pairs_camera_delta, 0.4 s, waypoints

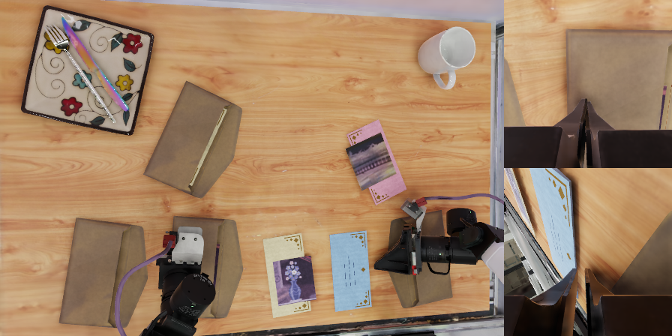R 295 217 918, -90 4 43, 42 -10 90, 10. L -147 174 820, -10 -61 79, 98 8 18, 0. Camera 857, 18 2 -98

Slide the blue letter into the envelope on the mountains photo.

R: position x=-2 y=+9 z=-10 rotation rx=-1.5 ry=-0.7 rz=-0.1 grip=-1 | L: position x=-3 y=+9 z=+12 rotation rx=-1.9 ry=+0.1 rz=-0.3
